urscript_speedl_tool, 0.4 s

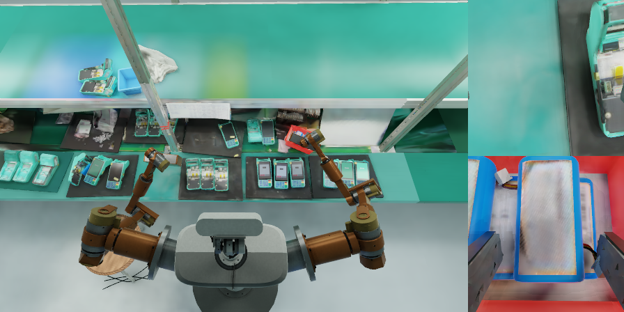R 382 1256 745, 27 82 51, 88 0 -47, 46. L -344 1183 583, 3 95 30, 99 1 -10, 76. Camera 1327, -1 89 46, 100 1 0

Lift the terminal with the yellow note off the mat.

speedl(in_tool([0.021, -0.004, -0.039, 0.00, 0.00, 0.00]), a=5) # right
rq_move(117) # right
speedl(in_tool([0.000, 0.000, 0.000, 0.00, 0.00, 0.00]), a=5) # left
rq_move(23) # left
